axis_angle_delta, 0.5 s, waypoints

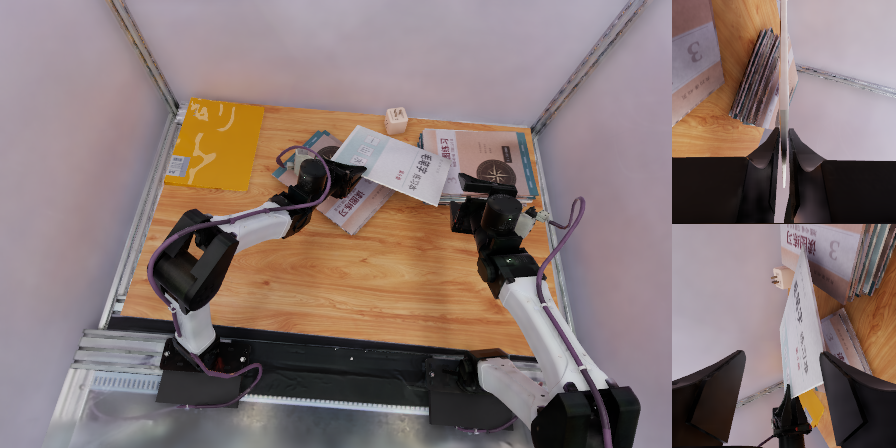R 378 -249 218, 89 -8 -44, -45 0 -89, 71. L 448 -20 163, 80 -48 -35, 33 -13 94, 4. Camera -42 17 921, 41 1 -91, 7 -100 2

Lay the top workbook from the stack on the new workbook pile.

right position: 3.1 -5.1 -5.3; rotation: 0.02 0.98 0.22 18.2; gripper: 8.1
left position: 0.9 7.1 1.4; rotation: -0.32 -0.43 -0.85 12.8; gripper: 0.0
